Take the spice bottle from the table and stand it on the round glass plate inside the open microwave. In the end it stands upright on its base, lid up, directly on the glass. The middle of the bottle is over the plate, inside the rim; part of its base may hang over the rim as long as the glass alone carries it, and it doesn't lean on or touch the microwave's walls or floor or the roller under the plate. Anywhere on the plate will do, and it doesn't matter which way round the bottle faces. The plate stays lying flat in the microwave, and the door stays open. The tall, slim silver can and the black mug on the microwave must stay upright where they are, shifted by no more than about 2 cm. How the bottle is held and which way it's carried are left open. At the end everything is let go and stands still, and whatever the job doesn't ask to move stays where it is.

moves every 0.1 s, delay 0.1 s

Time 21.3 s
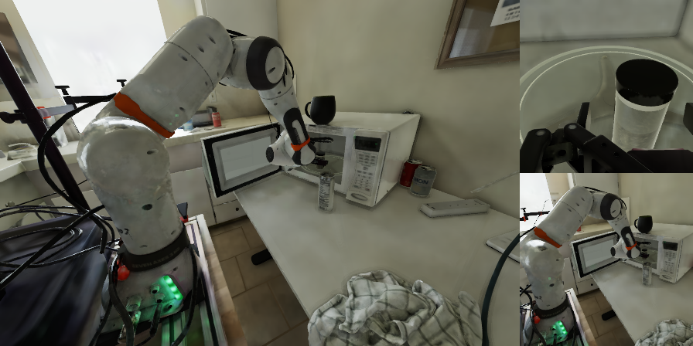C524 R575595474581533549552499414088e490485376

R468492479
R465486477
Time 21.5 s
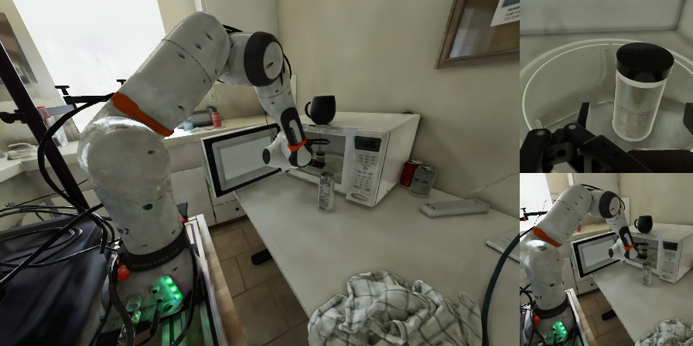C524 R571596472581533548552499414088e489483375

R464482475
R461480473
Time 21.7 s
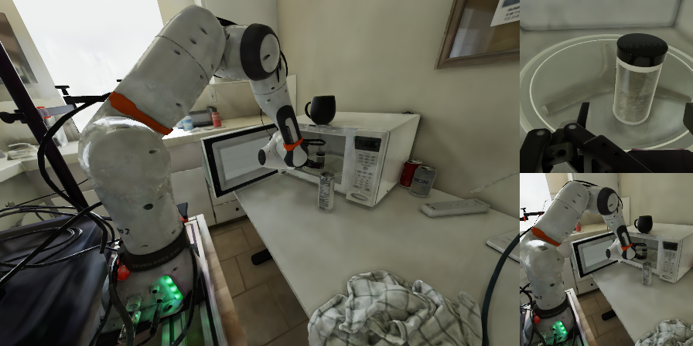C524 R567595470581533549552499414088e487480375

R466481476e478467491
R462467474e471458484
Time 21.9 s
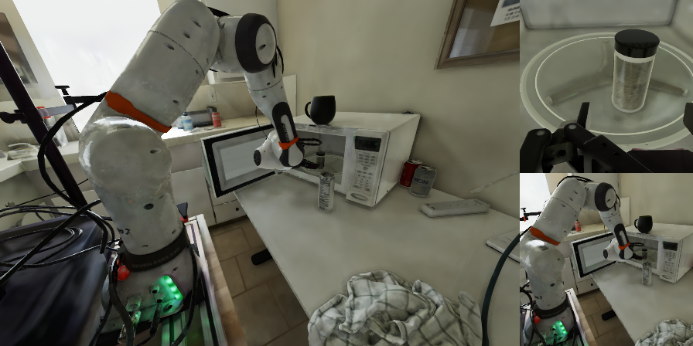C524 R560593466581533549552499415088e484475373

R458454471
R468458475
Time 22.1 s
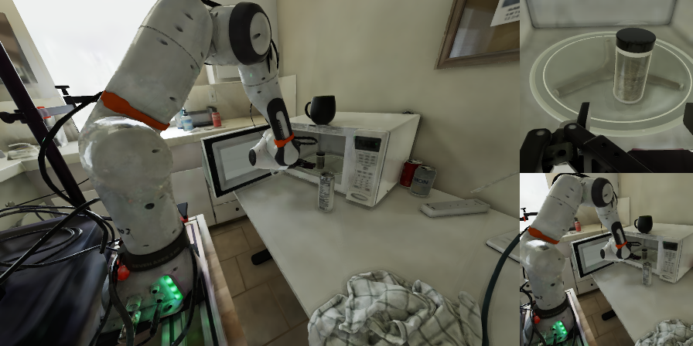C524 R557591464580533550553500415088e481471372

R479467480
R490479486
